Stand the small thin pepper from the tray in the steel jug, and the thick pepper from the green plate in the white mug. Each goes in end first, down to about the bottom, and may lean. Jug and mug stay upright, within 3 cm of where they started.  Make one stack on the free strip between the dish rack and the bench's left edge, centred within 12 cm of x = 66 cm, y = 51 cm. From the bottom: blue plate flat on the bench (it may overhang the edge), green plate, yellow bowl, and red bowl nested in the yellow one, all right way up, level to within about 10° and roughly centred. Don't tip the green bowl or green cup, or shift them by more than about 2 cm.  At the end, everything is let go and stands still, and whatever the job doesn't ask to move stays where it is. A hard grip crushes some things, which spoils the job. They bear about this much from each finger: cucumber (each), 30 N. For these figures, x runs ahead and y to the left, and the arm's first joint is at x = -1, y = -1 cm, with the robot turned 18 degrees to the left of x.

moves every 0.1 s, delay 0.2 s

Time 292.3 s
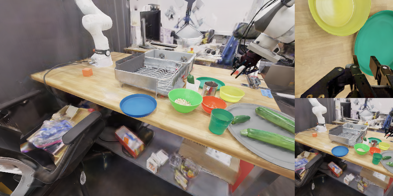C532 R627573426467593516424464554026e645448317

R497518510503496497500
R496516510502497498500
R495515510501497498500
R495515511501498498500
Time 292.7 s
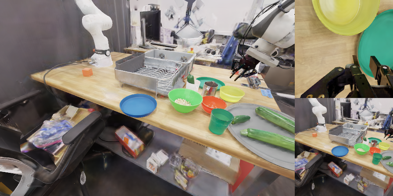C532 R627577426469593518422464551026e645450318

R495512512501498498500
R496510513501498498500
R496508513
R497506513
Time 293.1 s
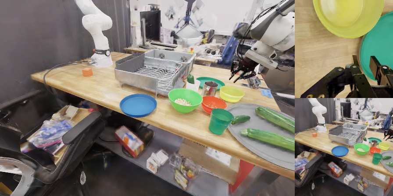C532 R627580425469593518422464551026e644451318

R497506513
R497506513
R497506512
R498504510
